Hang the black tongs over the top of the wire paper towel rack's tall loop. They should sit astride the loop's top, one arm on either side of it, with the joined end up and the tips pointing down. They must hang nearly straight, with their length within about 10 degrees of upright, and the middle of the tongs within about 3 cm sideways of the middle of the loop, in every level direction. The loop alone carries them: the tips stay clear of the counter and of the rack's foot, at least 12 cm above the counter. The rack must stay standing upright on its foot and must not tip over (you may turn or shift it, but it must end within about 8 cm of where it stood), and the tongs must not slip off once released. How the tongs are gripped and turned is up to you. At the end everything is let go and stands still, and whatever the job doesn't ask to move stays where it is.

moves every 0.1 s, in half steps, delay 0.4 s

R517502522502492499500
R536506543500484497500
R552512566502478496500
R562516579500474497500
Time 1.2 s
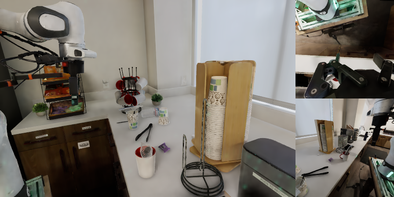C516 R423544405490599494465503594089e349471321

R567518585500472497500
R553512568499476498500
R552516569499476498500
R552518573500476497500
R559522581502474496500
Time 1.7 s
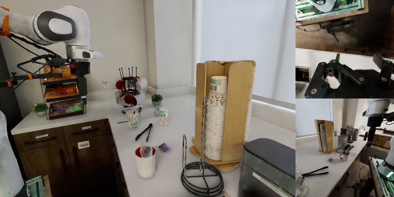C516 R429546412493600495458501591089e354468325

R546516565502478496500
R547522567500478497500
R550526570502478496500
R556530578503476495500
R545524564502480496500
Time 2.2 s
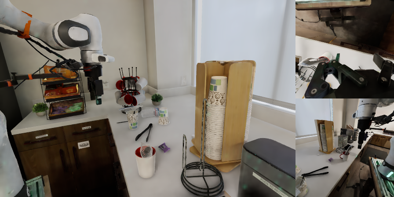C516 R438550424495600496446501584089e365461335

R545528567500480497500
R548532571503480498500
R555536579505478496500
R543530565503482498500
R545534567503480498500
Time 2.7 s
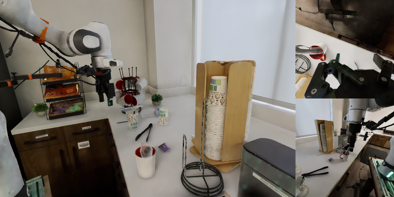C516 R445556434498600497437501578089e376459344

R547536570503478498500
R553540578505476496500
R543532565503482498500
R545538567503482498500
R547542570505480496500
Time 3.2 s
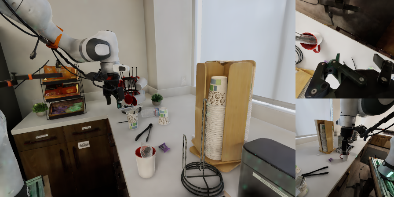C516 R453563445499600500430500571089e386458353

R552546576505478496500
R542536564505482496500
R543540565505482496500
R547544567505480496500
R552550573506478495500
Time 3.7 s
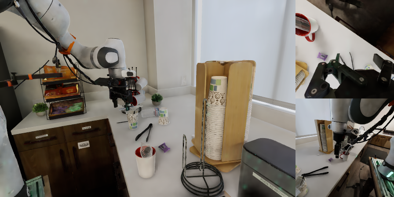C516 R460571455501600502423499564089e396460362

R543540561505482496500
R545544564506482498500
R548546564506480498500
R554552572508478497500
R546542558505482496500
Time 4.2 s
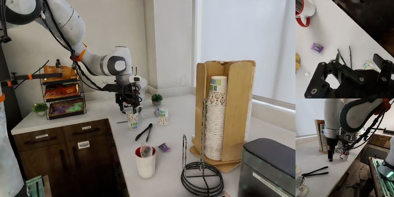C516 R467579465502600505417499556089e406464370

R550546557506480495500
R550544555506480495500
R551542552508480497500
R547540547508484497500
R544534539505486496500
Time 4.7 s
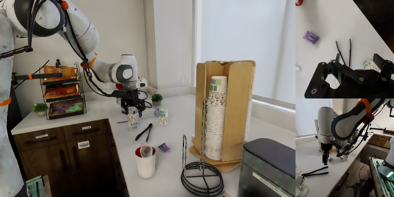C516 R473589474502600509412498547089e415470378

R542526534505488496500
R535518528505488496500
R533514525505490496500
R529512521505490496500
R528510519505492496500
